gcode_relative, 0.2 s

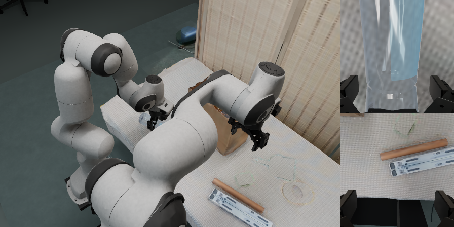R 445 -136 380, -2 0 -100, 7 -100 -1, 85. L 382 332 34, 0 0 -100, -91 -42 0, 79. Camera -82 -411 1170, 38 51 -77, 80 -60 0

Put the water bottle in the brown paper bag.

T1 G91 G1 X-6.6 Y-9.8 Z0.8 A0.0 B0.0 C0.0 S84.6
T2 G91 G1 X0.0 Y0.1 Z-0.4 A0.1 B-0.1 C-0.1 S38.6
